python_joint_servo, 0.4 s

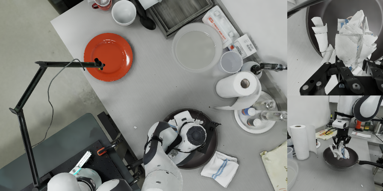R joints -23 27 15 -132 -22 157 -113, 507 -44 162, -1 -1 -100, -84 -55 2, 36. Camera 411 138 1473, 3 4 -100, 83 -56 0
arm.servo_j([-0.396, 0.475, 0.263, -2.309, -0.379, 2.743, -1.966])
arm.gripper.move(0.036)

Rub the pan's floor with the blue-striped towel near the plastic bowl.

arm.servo_j([-0.353, 0.664, 0.192, -2.225, -0.478, 2.852, -1.965])
arm.gripper.move(0.000)
